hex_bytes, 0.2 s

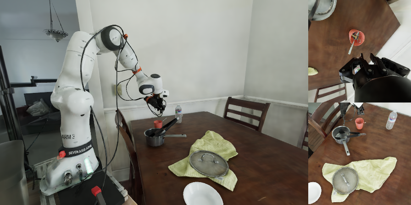R 37 302 1058, 8 88 47, -62 -32 71, 34. Camera 483, -1 21 98, 100 4 0

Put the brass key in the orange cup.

7BD84174E7FB7FB808262
